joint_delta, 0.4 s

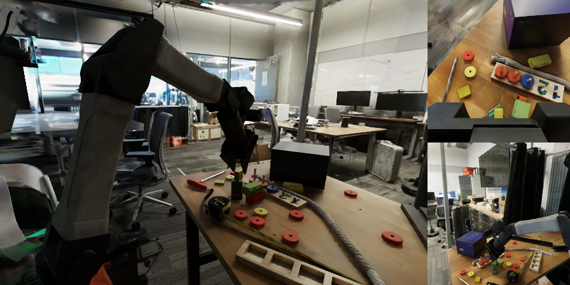R joints 9 108 88 -32 -4 -5, 460 83 93, 59 17 -79, 27 -96 0, 36. Camera -2 -329 316, 64 74 -22, 76 -65 1

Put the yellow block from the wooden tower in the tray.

R499499492505500500501
